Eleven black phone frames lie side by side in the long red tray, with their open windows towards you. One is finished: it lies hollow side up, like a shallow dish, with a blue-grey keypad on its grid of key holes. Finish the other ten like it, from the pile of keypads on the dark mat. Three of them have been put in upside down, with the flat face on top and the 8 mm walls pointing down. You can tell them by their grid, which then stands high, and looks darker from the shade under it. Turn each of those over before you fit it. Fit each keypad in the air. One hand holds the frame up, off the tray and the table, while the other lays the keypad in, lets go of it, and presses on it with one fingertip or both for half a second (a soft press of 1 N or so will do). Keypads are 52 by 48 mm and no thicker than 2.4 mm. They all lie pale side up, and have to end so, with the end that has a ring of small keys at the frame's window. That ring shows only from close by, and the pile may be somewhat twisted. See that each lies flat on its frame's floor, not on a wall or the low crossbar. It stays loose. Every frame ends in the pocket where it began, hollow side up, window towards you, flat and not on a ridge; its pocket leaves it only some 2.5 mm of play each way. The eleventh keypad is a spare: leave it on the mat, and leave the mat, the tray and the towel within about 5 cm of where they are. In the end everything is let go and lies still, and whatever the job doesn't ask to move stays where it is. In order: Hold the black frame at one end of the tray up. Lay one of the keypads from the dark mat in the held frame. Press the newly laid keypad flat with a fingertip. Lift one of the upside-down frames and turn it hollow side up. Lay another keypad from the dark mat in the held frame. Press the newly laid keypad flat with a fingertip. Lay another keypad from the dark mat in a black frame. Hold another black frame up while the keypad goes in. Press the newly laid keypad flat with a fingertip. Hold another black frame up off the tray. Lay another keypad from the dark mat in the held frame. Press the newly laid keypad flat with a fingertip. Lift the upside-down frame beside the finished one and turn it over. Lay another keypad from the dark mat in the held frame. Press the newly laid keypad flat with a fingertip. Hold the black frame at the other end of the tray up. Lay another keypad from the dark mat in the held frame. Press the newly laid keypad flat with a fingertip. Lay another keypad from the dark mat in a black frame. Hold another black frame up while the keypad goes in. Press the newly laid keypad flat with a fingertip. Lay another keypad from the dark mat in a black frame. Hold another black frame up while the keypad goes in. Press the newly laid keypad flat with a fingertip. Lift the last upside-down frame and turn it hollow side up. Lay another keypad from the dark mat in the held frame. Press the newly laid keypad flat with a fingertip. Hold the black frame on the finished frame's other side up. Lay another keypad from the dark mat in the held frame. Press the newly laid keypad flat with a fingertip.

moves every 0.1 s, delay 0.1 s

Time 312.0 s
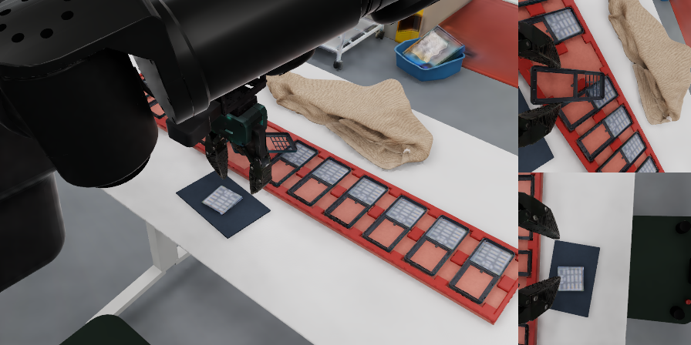C541 R490670442500600501421499561059e529549390 L496673474547587516526504403054e390599483

R491506507 L500496501498518503490
R492506507 L501496500498518502490
R493507507500499500500 L500498500498518502490
R493507507 L500498500498519501490
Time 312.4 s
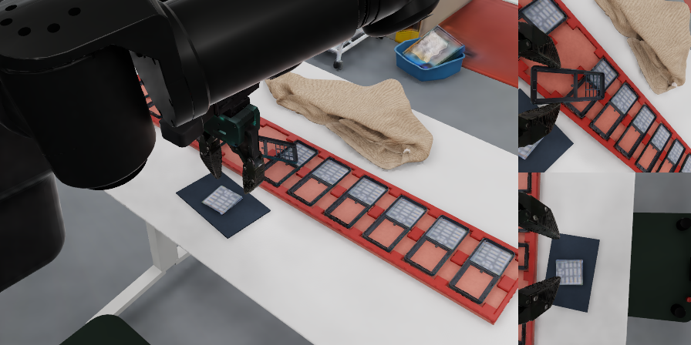C541 R487673444499600501421499561059e529554392 L497672472546589498498499400054e392592487

R494508506e499516502 L500499500498519500490
R494508505e500518500 L499499500498518499490
R493509504 L500499499498518498490
R494509505 L499500499497518498490
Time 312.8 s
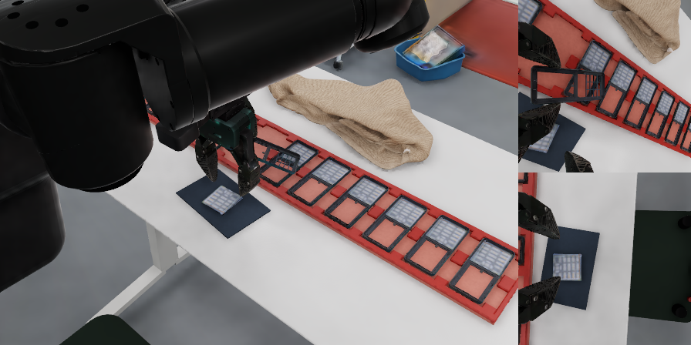C541 R485676446499600500421499561059e528558393 L498672469544588481470495405054e393586490

R494509505 L500500498497518497490
R495509505e498516501 L500501500498517496490
R495509504e499518500 L499501499497517495490
R495508503 L499501500497515495490
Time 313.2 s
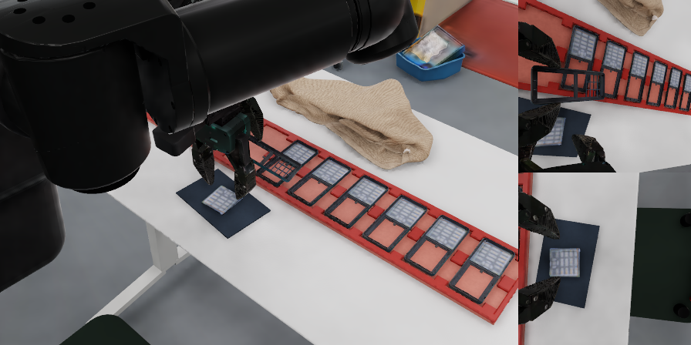C541 R483680447499600501421499561059e526563394 L498672466543583465445492417054e393583491

R496505503 L499501502499509497490
R497504503 L499501500498511496490
R498504502 L500499497496515493490
R499505501e501513496 L500502498496516492490
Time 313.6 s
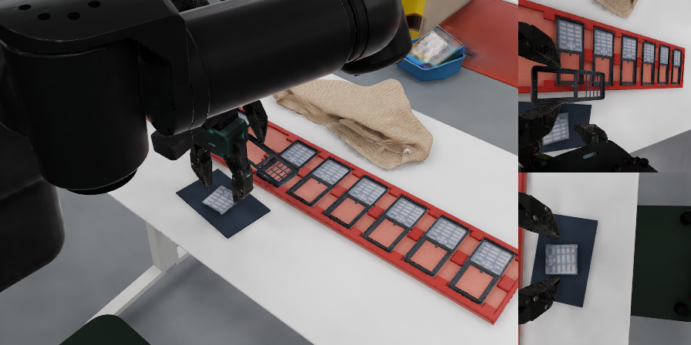C541 R482682448499600501421499561059e526566394 L498671465541578453430494429054e393584491

R499506500e502515495 L499503496496516492490
R498504500 L500503497497512493490
R499502501 L500503499497508495490
L499502499498504498490
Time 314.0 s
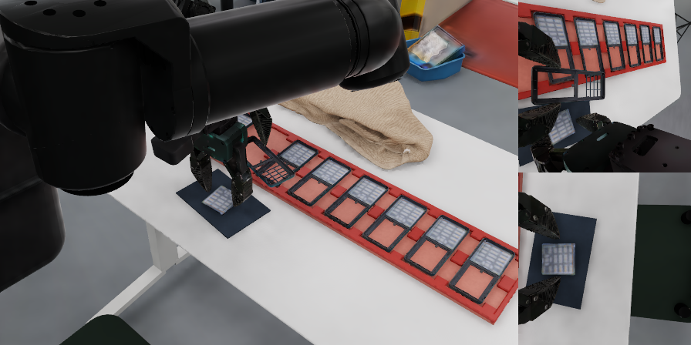C541 R482684448499600501421499561059e526569393 L498671463539571442417499444054e394587489

hold
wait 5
R499499501
hold
R499500501500499500500
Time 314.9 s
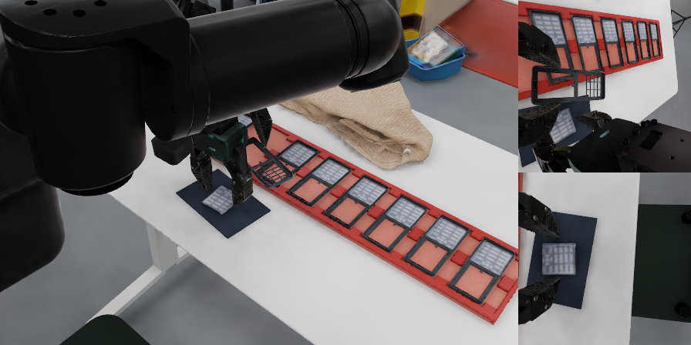C541 R482684448499600501421499561059e526570393 L498671463539571441417499444054e395588489

hold
Re501506497
Re501506497
hold
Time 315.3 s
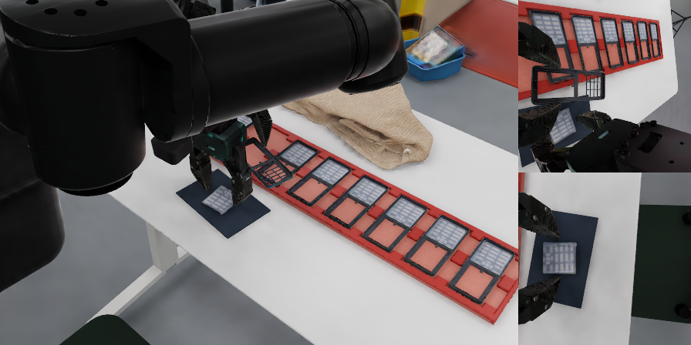C541 R482684448499600501420499560059e526570393 L498671463539571441417499444054e395588489

hold
hold
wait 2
R500500500500500500483
R500500500500500500483
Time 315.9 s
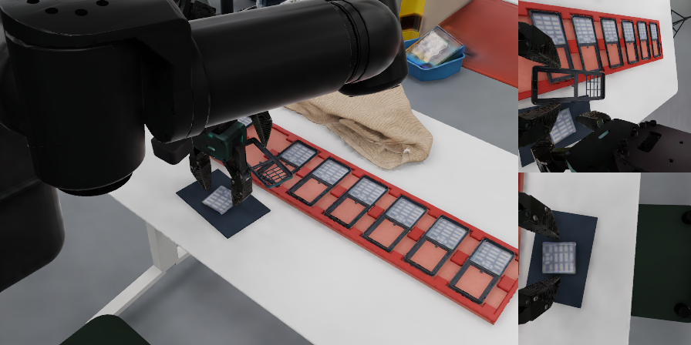C541 R482684448499600501420499560057e526571393 L498671463539571441417499444054e395588489

R500500500500500500486
R500500500500500500494
hold
Re501506497
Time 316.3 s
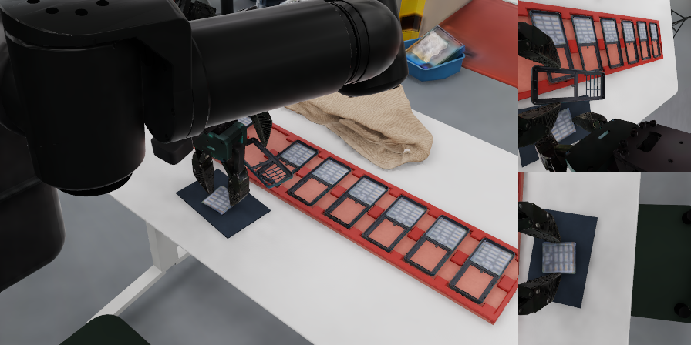C541 R482684448499600501420499560047e526571393 L498671463539571441417499444054e395588489

Re501506497
R499500500500500500506
hold
hold
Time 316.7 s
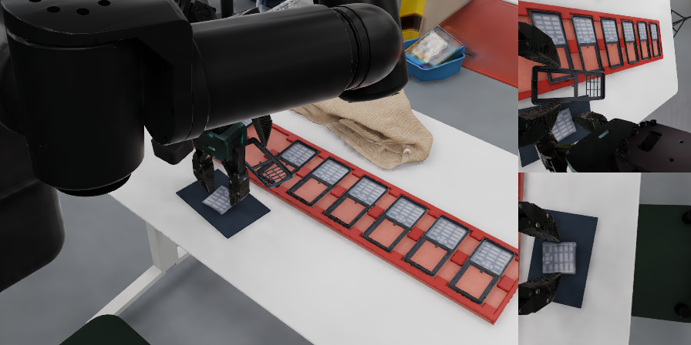C541 R482684448499600501420499560047e527572392 L498671463539571441417499444054e395588489

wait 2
R500498500
R500495500
R502488500500498500500
R505481502500495500500
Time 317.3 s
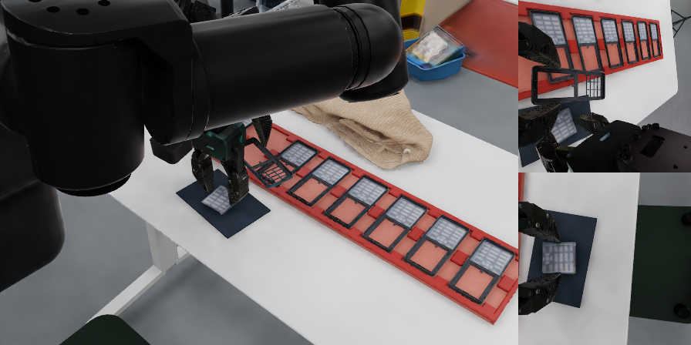C541 R482682448499600500419499559047e527570392 L498671463539571441417499444054e395588489

R509474503500489500500
R512470504500484500500e505482497
R516472507501482499500e504483498
R517476507502482499500
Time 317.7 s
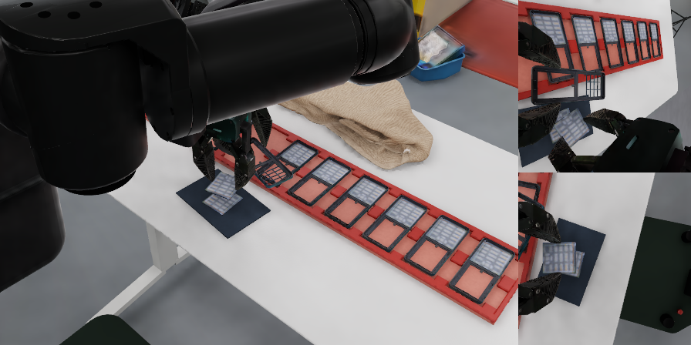C541 R485672448499600499408500540047e528564392 L498671463539571441417499444054e395588489

R516482506501482500500
R516486506501482500500
R515491506501482499500
R514494505500481499500
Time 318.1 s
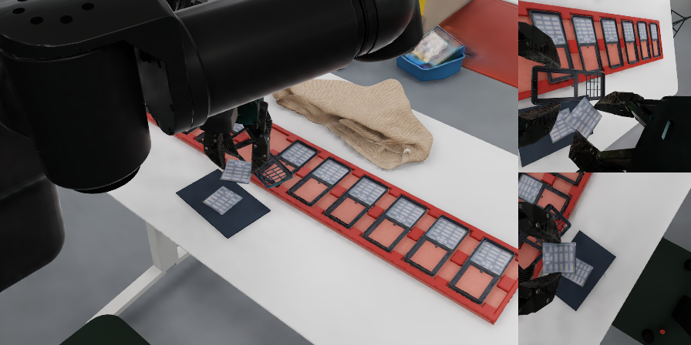C541 R491667449499600500401499513047e528559393 L498671463539571441417499444054e395588489

R514497505500481499500
R515498506501482499500e497503504
R514498505501482500500e498505502
R511499504500482501500
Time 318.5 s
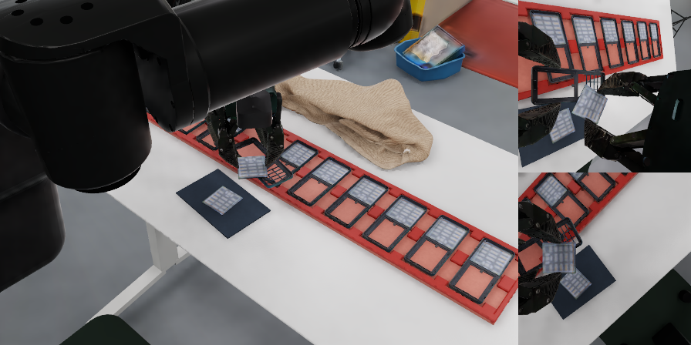C541 R497666450499600500401499485047e526558395 L498671463539571441417499444054e395588489

R512499504500482500500
R510499504500483500500
R506499502500489500500
R504499501501491500500
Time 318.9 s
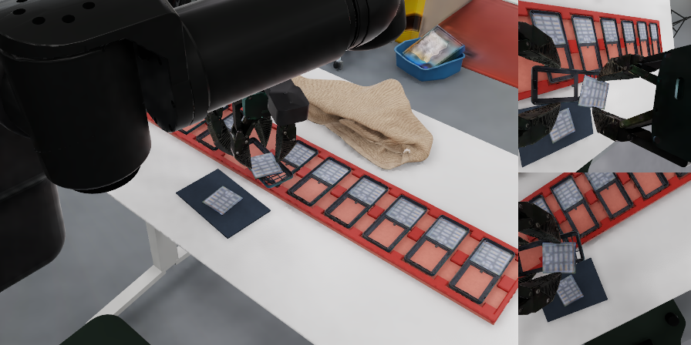C541 R501666451499600499407499463047e525558396 L498671463539571441417499444054e395588489

R506499502501490500500
R508499502500489500500
R507499501500492499500
R506499501500493499500
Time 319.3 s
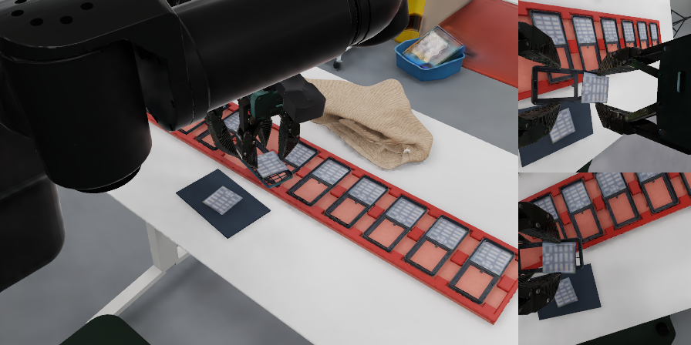C541 R503666452499600500413499451047e525557396 L498671463539571441417499444054e395588489

R506499501500491500500
R505499501500494499500
R503500499
hold
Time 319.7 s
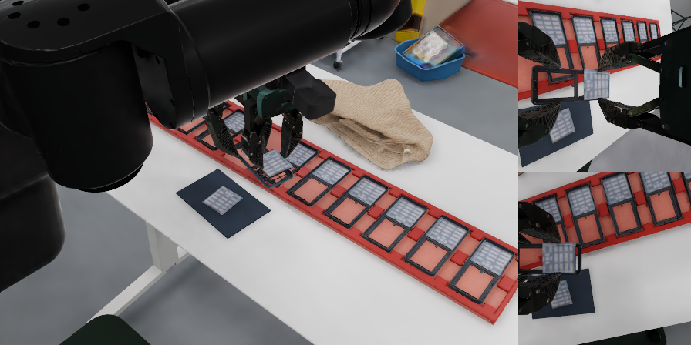C541 R505666452499600500417499444047e525556396 L498671463539571441417499444054e395588489

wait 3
R500502500
R499505500499501501500
R498509500
R499510500
R499507499
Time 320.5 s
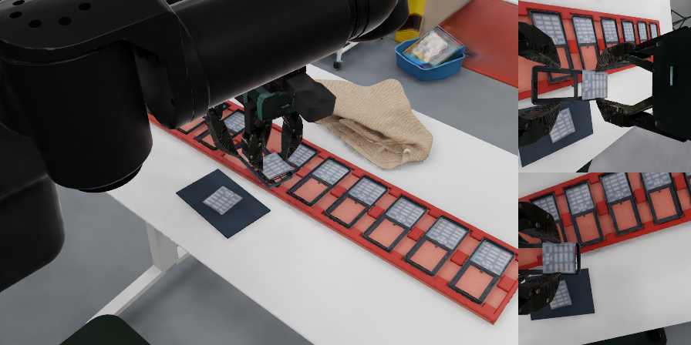C541 R504668452499600499416498445047e525557396 L498671463539571441417499444054e395588489

R500504500
R500503501
R500502500
hold
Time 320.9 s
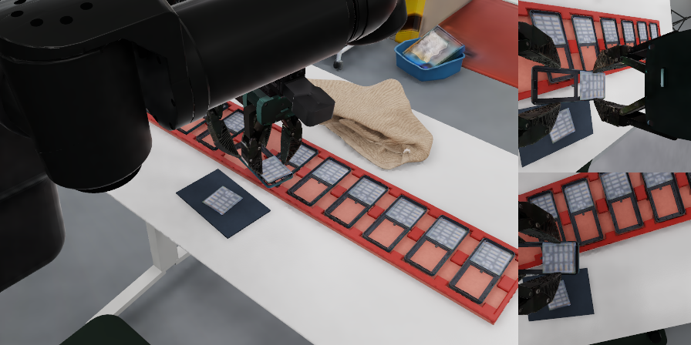C541 R504669452499600499416498445047e525557397 L498671463539571441417499444054e395588489

hold
hold
R500501500500500500514
R500500500500500500508
R500498500500500500505
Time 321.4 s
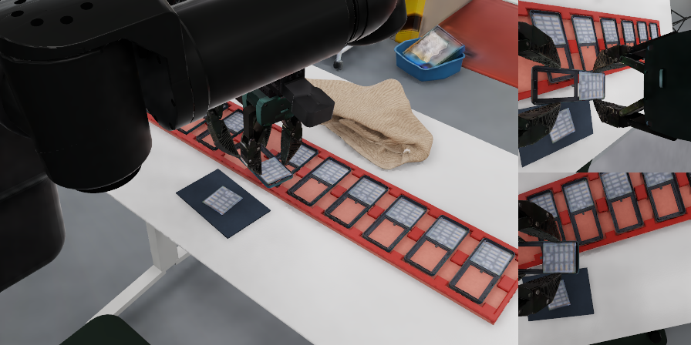C541 R504670452499600499416498445054e525557397 L498671463539571441417499444054e395588489

R501496500
R501497501500500500470
R500498501500500500470e501505499
R500502501500500500476e501507499
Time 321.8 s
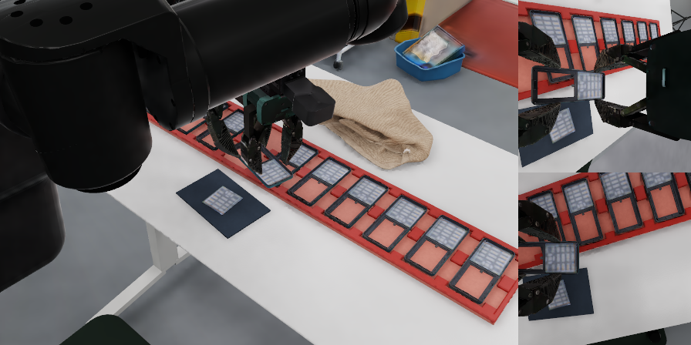C541 R505669452499600499417499445034e525558396 L498671463539571441417499444054e395588489

R498505500500500501490
R499504500
R500503500
R500502500
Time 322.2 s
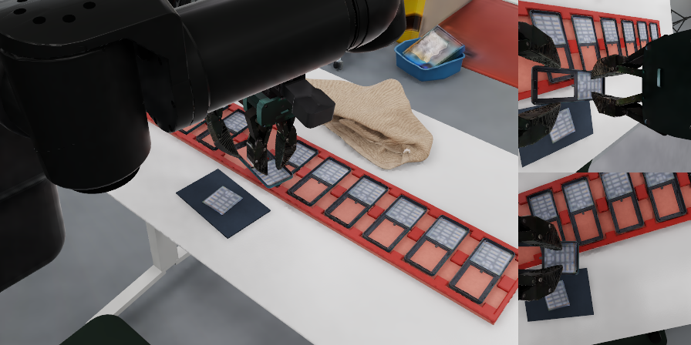C541 R504670452498600499417498445025e525559396 L498672463539571441417499444054e395588489

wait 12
R501496500
R501492500
R501486500 L501500501501499500490
R499481501 L500502502501498501490
R498484502501500500536 L498502504503492505490
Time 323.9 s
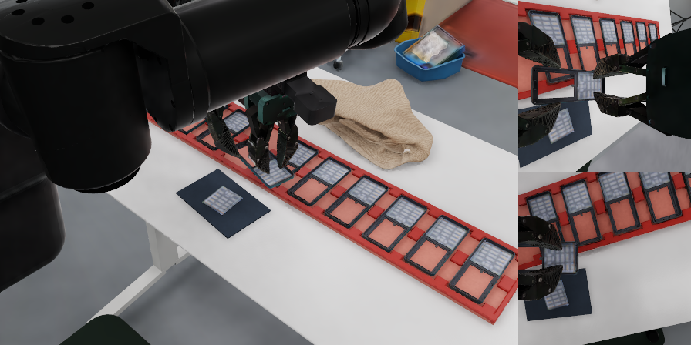C541 R505667451499600498417498445025e525558396 L498671463539571442418499443054e394587489

R500490501501500500536 L498502506504486509490
R500494499500500501528 L498499504505485509490
R501494499500500501511 L499499504505484508490
R502495499 L498498505505483508490
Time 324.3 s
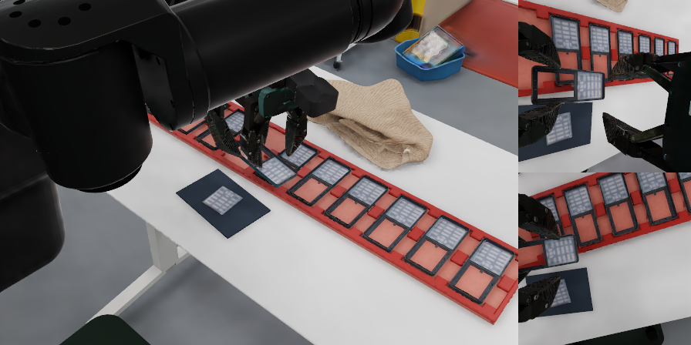C541 R505665451499600498417498445059e526556395 L498672466542579456433494426054e393584491

R502496498 L498499505504483507490
R502496498 L499498505504483506490
R502496499 L498500506504482506490
R502496499 L497501503504482505490
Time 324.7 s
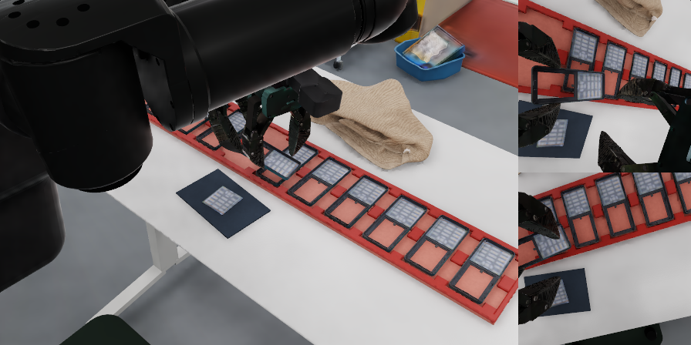C541 R507664450499600498417498445059e527555394 L498672470543586472456493410054e392584491

R502496499 L498501502504482504490
R502495499 L498501502503482503490
R501495499 L498501502503482502490
R501496499 L497502502503481502490
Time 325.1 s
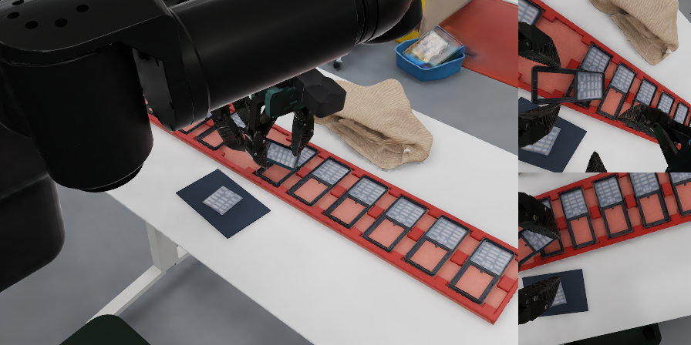C541 R508663449499600498417498445059e528555393 L497672473545589490483498402054e393589489

R502496499 L497502501503481501490
R502496499e501492498 L497502502503482500490
R502495499e501491498 L496504502503482500490
R502495498 L498504501502482498490
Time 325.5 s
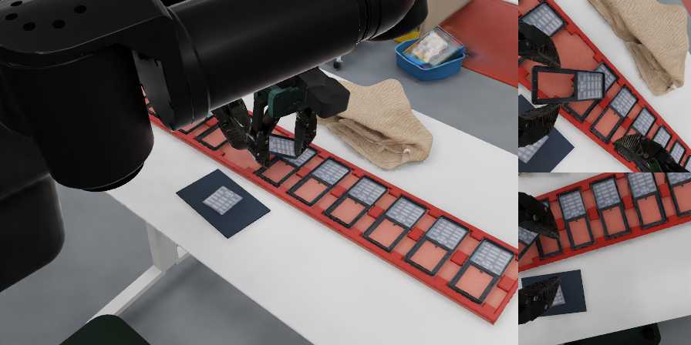C541 R509663448499600498417498445059e528553392 L497671476546589508511504401054e391596485

R501496498 L497505501502482497490
R500496499 L496506502503481497490
R501496499 L496507501503482496490
R501496499 L497508499502483495490
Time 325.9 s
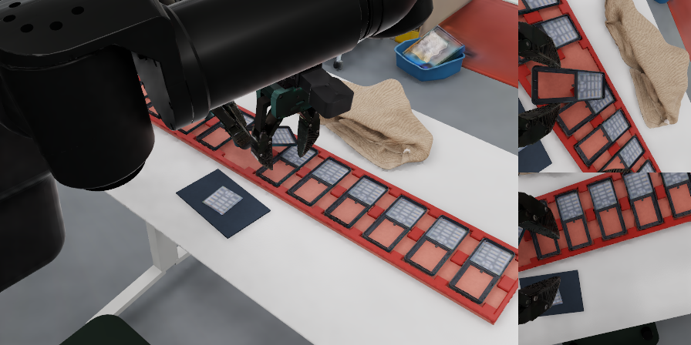C541 R510662447499600498417498445059e529552391 L496672478546585525538506408054e388604480

R502496499 L496509501502482494490
R501495499 L496509501503483493490
R502495499 L496510500503483493490
R501496499 L497511499502486493490
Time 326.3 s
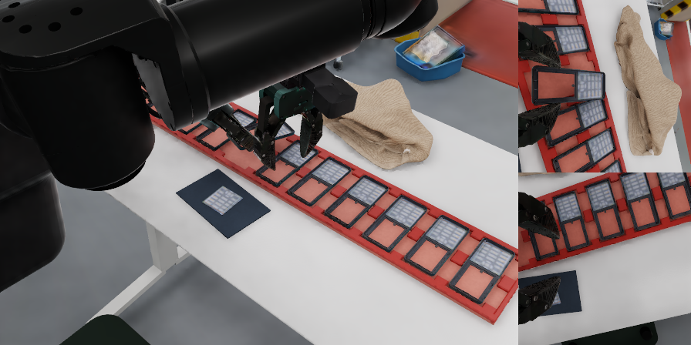C541 R511662446499600498417498445059e530552390 L495674481546578542562505422054e384611474

R501497500 L497511498501489494490
R500497500 L496511499501491496490
R500496501 L497509498501494498490
R500496501 L497509499501495498490
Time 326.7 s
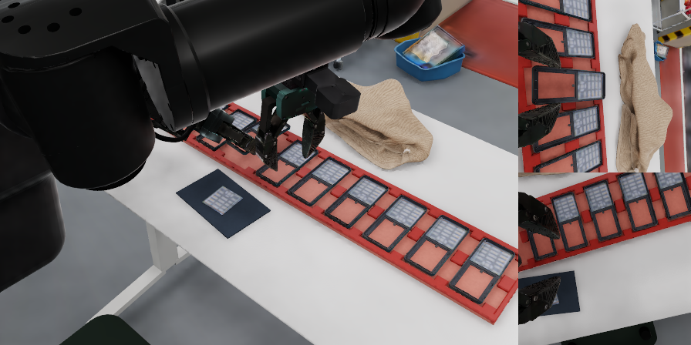C541 R512661445499600498417498445059e530551389 L495677482546574549572501431054e383616468

R500497501 L498509500501494497490
R499497501 L497510498501495498490
R499497501 L497507497
R499497501 L498504497
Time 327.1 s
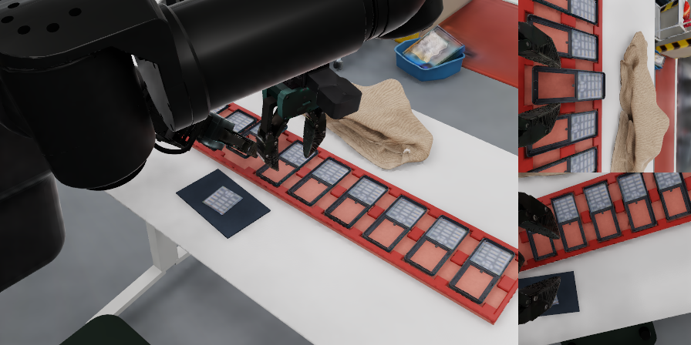C541 R512661445499600498417498445059e530551389 L495679482545572553577499436054e382618466

R499498501 L499502498
R498498501 L499502498
L498502499
L498502498
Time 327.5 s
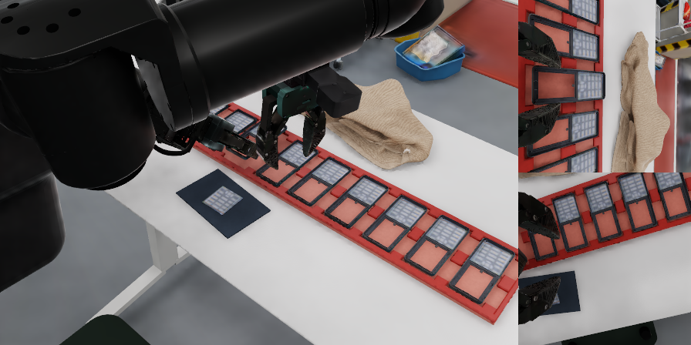C541 R512660445499600498417498445059e531551389 L495679482545572553577499436054e382619465

L499501498
hold
hold
hold
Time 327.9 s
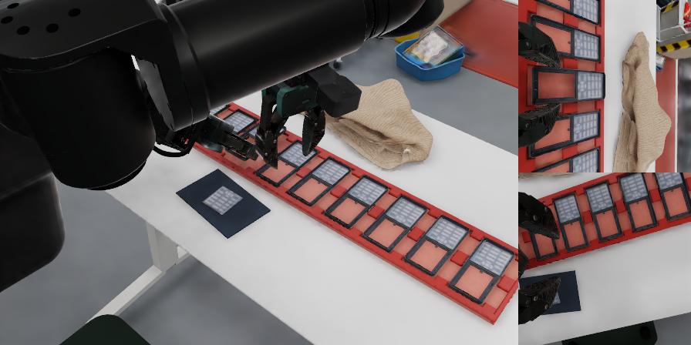C541 R512660445499600498417498445059e531551389 L494680482545572553577500436054e382619465

hold
L500503500
L500505500
L500509499
L500510499
L500509499
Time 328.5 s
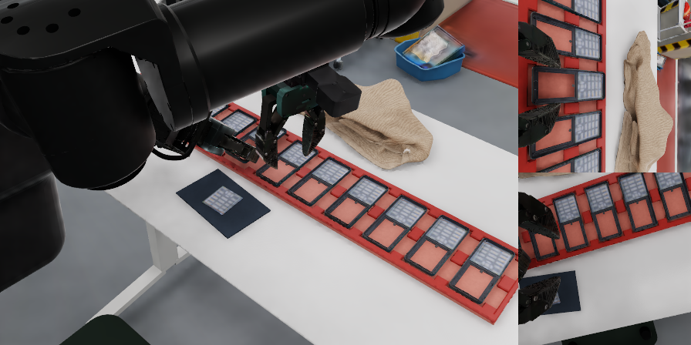C541 R512660445499600498417498445059e531551389 L494682482545572553576500436054e382619465

L500506500
L500502501
L500501501
L500500500499500500514
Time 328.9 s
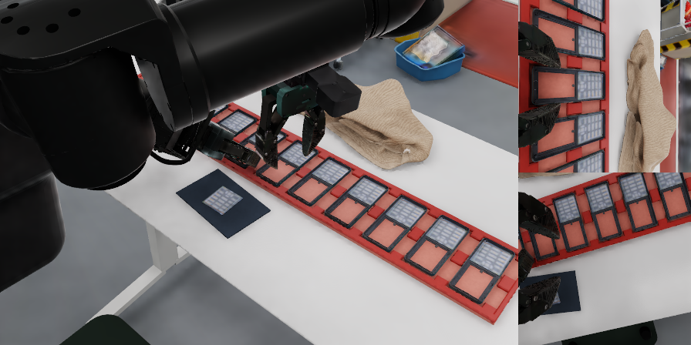C541 R512660445499600498417498445059e531551389 L494684482545572553576500436054e383620464

L500500501499499500514
L500497501500500500511
L500494501500500500505
L500488501
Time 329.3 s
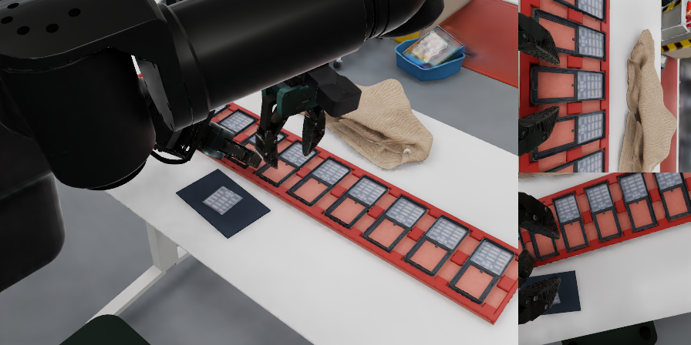C541 R512660445499600498417498445059e531551389 L494683481545572553576499435066e382619464

L500482503
L496474497
L491470491
L489473487
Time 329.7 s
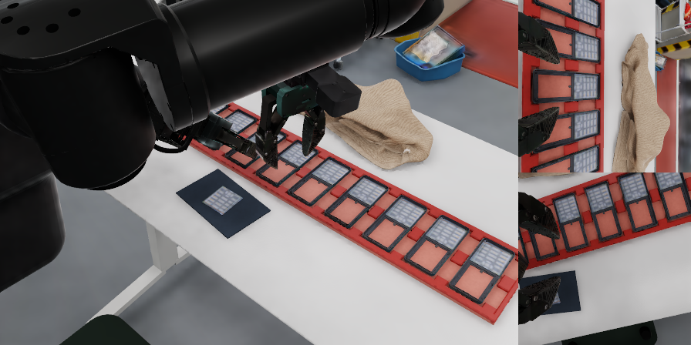C541 R512660445499600498417498445059e531551389 L492674479544572553577500436066e381618466

L488479487
L492490491
L498497497e498503496
Le499503496
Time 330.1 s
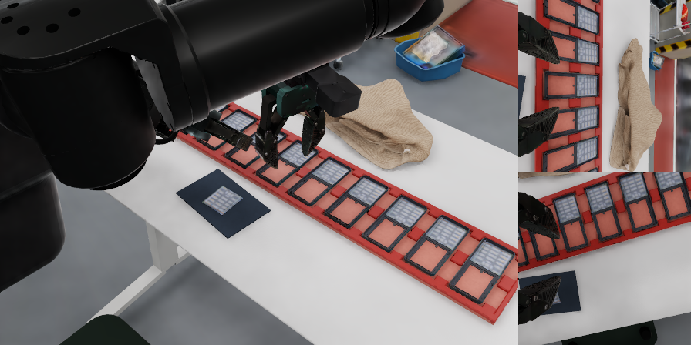C541 R512660445499600498417498445059e531551389 L489669476545572553576500436066e379618466

hold
hold
hold
hold
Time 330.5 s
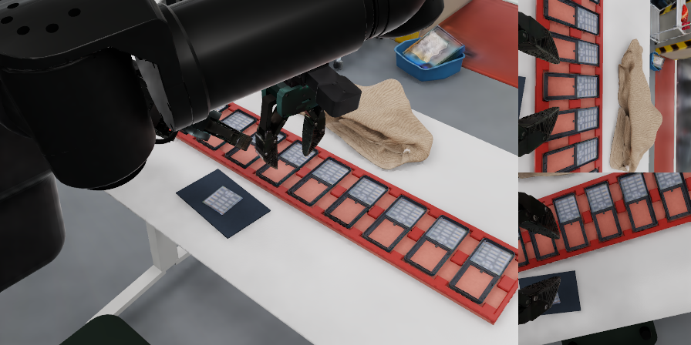C541 R512660445499600498417498445059e531551389 L489669476545572553577500436066e378618466

hold
hold
hold
hold
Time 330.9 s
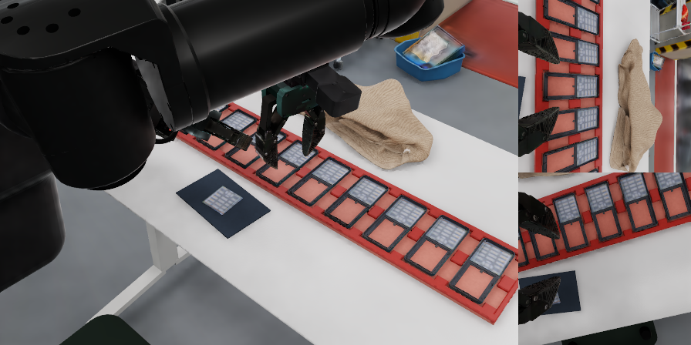C541 R512660445499600498417498445059e531551389 L489669476545572553577500436066e378618466

hold
hold
hold
hold
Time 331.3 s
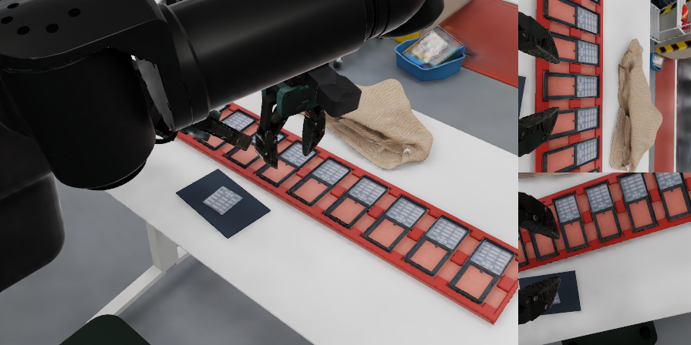C541 R512660445499600498417498445059e531551389 L489669476545572553577500436066e378618466

hold
hold
hold
hold
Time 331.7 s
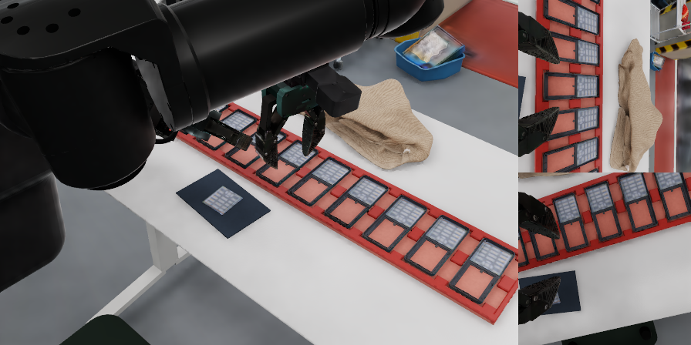C541 R512660445499600498417498445059e531551389 L489669476545572553577500436066e378618466

done
